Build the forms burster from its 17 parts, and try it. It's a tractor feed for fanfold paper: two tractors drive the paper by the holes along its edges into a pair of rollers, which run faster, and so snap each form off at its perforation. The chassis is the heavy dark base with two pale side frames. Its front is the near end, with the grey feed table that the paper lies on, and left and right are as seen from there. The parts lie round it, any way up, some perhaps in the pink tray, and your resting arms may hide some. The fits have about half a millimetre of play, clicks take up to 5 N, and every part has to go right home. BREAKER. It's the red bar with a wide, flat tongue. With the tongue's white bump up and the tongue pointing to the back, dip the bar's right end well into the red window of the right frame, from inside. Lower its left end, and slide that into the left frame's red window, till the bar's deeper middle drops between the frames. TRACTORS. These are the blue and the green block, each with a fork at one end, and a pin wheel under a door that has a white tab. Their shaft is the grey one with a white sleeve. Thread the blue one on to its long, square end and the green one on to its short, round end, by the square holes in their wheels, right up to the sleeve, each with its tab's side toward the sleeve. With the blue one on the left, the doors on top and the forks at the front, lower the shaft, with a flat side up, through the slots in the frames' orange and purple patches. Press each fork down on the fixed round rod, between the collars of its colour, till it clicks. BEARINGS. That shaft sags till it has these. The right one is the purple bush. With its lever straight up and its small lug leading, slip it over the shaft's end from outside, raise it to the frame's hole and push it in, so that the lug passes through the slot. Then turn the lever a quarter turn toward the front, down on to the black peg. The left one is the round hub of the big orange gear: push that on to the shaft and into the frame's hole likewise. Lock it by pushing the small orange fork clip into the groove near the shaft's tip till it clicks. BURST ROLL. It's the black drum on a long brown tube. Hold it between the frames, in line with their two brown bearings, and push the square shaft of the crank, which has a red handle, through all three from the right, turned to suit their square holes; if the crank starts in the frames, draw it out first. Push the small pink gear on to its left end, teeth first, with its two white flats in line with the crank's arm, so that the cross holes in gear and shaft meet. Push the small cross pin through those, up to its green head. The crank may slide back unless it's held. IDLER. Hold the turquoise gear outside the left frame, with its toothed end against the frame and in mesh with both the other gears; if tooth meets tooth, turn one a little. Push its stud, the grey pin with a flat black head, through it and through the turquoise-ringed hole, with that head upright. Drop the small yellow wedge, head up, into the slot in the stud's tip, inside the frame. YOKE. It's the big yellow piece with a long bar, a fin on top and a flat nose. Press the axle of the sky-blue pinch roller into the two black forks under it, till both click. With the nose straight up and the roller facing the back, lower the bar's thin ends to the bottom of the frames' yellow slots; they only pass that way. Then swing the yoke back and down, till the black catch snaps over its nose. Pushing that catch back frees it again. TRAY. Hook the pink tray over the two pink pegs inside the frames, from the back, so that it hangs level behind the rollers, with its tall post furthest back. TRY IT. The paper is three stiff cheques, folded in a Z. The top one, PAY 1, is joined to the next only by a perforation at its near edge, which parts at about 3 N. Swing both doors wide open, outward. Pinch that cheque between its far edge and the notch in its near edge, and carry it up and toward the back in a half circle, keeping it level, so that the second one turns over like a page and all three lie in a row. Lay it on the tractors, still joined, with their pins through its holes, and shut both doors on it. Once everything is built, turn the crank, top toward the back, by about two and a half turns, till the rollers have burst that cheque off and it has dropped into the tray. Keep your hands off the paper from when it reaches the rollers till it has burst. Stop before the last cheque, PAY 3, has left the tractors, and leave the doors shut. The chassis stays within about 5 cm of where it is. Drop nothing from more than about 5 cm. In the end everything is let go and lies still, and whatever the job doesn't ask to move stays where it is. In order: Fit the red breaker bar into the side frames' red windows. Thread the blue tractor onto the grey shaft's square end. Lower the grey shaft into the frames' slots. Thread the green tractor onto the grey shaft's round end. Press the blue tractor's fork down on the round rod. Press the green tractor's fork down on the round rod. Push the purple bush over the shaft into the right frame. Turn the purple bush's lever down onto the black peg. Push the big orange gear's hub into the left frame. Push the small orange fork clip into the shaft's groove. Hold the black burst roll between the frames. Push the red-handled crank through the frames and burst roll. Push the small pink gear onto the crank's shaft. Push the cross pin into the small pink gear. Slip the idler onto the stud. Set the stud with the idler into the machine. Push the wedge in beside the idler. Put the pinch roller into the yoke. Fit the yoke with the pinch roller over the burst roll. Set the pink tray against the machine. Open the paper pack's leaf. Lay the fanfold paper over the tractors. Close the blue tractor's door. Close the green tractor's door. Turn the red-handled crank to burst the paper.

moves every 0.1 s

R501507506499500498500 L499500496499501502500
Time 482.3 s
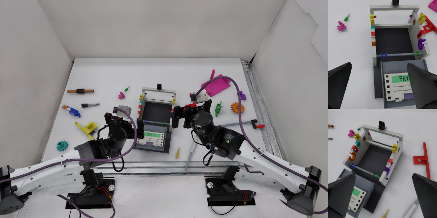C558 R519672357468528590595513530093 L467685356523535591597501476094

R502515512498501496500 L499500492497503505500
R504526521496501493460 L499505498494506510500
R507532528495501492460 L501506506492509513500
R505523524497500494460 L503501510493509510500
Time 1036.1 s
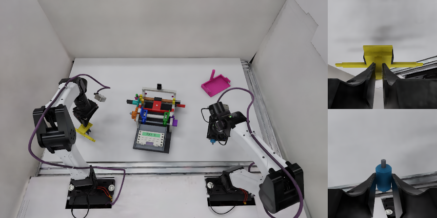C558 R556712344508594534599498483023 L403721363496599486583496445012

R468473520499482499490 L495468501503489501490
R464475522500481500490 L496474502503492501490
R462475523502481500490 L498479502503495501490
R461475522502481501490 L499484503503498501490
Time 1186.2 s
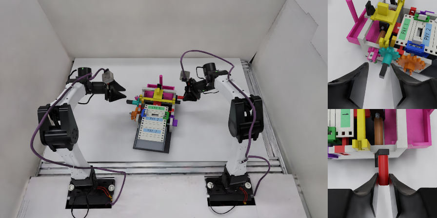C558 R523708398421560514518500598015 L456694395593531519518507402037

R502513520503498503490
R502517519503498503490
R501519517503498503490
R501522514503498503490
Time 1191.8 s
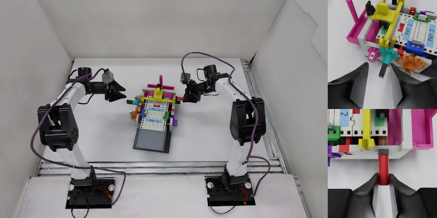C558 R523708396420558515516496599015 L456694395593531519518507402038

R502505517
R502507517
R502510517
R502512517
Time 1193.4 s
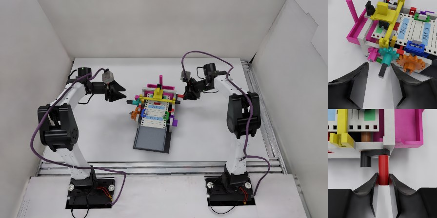C558 R524713403420558516516496599015 L456694395593531519518507402038

R500515505
R500513504
R500506502
R500498501
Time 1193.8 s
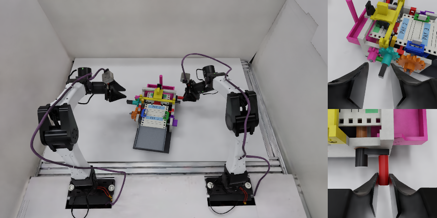C558 R524717404420558514516498599015 L456694395593531519518507402038

R500495502
R500495502
R500496501
R500496501
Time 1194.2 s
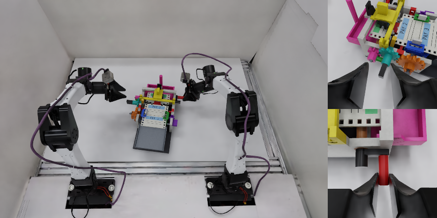C558 R524717404420558514516498599015 L456694395593531519518507402038

R500497501
R500497501
R500498501
R499498501
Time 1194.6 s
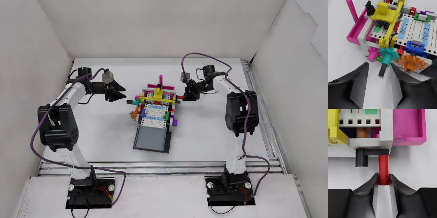C558 R524717404420558514516498599015 L456694395593531519518507402038

hold
R500498501
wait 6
R499501501
R499502501
R499506500
R499509499
R499514497
R499519495
R498522491
R498522488
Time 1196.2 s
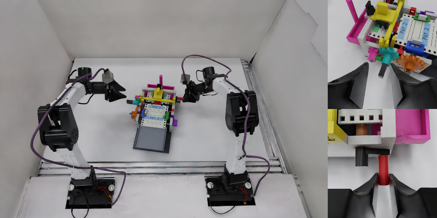C558 R524720403419557514516498599015 L456694395593531519518507402038

R497519485
R498516483
R499513482
R499513477
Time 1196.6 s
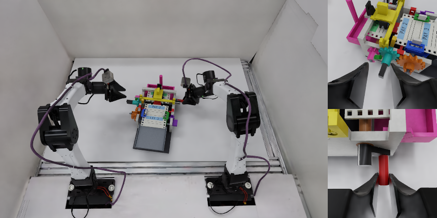C558 R524722402418555517516494598015 L456694395593531519518507402038

R498512472496501498490
R498511468494501497490
R497507465493501497490
R497504461490501497490
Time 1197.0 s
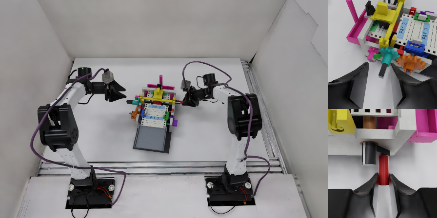C558 R524723400419554521516487598015 L456694395593531519518507402038

R497500459489501497490
R496496457487501498490
R496489457487500499490
R497482459488500499490
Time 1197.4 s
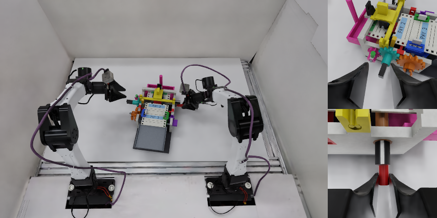C558 R523724395420557519516491598015 L456694395593531519518507402038

R497475465490500500490
R499470474494501500490
R500468484
R499469492
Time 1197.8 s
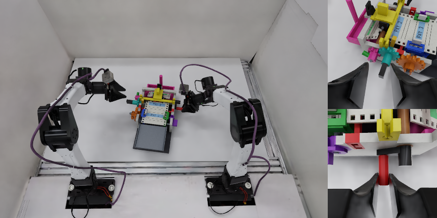C558 R522719388420558513516500599015 L456694395593531519518507402038

R500473500
R501475505
R501477509
R502478512504500500490
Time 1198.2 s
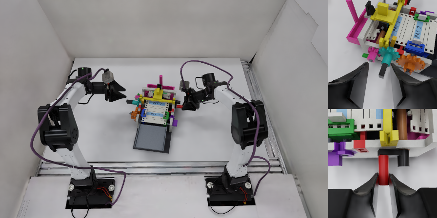C558 R522713388420558513516501599015 L456694395593531519518507402038

R502481515504500500490
R502486515504500500490
R501493512
R500501503
